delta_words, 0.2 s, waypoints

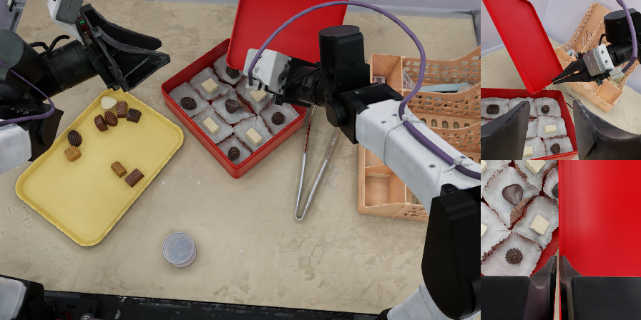R 80 663 440, -61 57 55, 22 -54 81, 2. L -125 528 406, 88 -10 46, 40 -35 -85, 46. Camera 808, 1 92 39, 100 -1 0

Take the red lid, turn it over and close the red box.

R left 30 up 43 near 1 tipaway 17 ccw 5 tipleft 3 close 2 L close 1
